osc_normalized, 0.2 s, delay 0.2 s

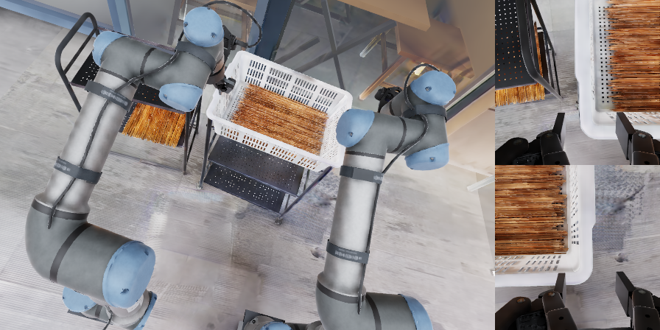R 565 -350 867, 21 -2 -98, -7 -100 0, 48. L 598 123 866, 40 -3 -91, -8 -100 0, 48. Camera 3 3 1496, 51 -6 -86, 23 -95 20

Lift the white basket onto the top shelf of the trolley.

done
